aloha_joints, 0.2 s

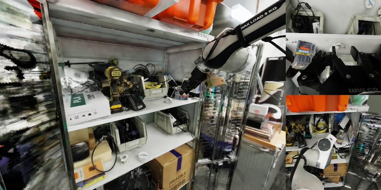R joints 3 -13 -9 -131 10 156 -20, 616 -58 405, 60 5 -80, -10 100 -1, 42. Camera 166 448 529, 86 -46 -22, -47 -88 1
[0.054, -0.232, -0.158, -2.294, 0.183, 2.714, -0.355, 0.48]

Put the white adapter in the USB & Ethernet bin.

[0.095, -0.157, -0.194, -2.243, 0.290, 2.805, -0.449, 0.47]
